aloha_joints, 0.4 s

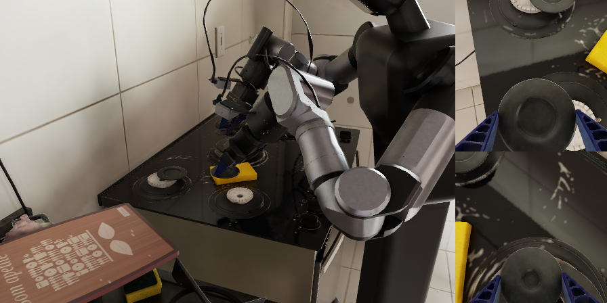R joints -28 -56 2 -126 -58 89 -70, 429 -248 83, 55 21 -81, 37 -93 1, 52. L joints -46 42 -26 -132 44 93 55, 410 57 100, 55 -37 -75, -55 -83 0, 69. Camera 372 920 521, 4 -91 -40, -100 -4 -1
[-0.808, 0.737, -0.460, -2.308, 0.769, 1.621, 0.967, 0.67, -0.487, -0.979, 0.042, -2.196, -1.012, 1.558, -1.224, 0.50]

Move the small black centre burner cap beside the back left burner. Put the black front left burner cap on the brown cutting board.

[-0.876, 0.924, -0.271, -2.171, 0.934, 1.646, 0.937, 0.56, -0.795, -0.858, 0.299, -1.999, -0.895, 1.578, -1.126, 0.39]
